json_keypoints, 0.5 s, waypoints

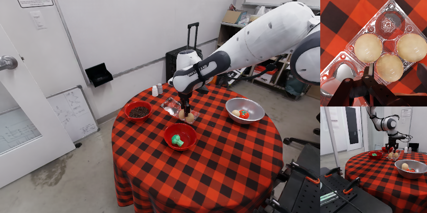R 714 -43 61, -3 -1 -100, -81 59 1, 64. Camera 295 494 651, 59 -51 -63, -67 -74 -4
{"arm": {"points": [716.7, -41.1, 180.9, 747.3, -67.2, 60.3, 679.7, -17.9, 61.5]}}

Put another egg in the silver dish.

{"arm": {"points": [720.8, -39.5, 157.0, 754.4, -63.5, 36.9, 685.9, -15.8, 37.2]}}
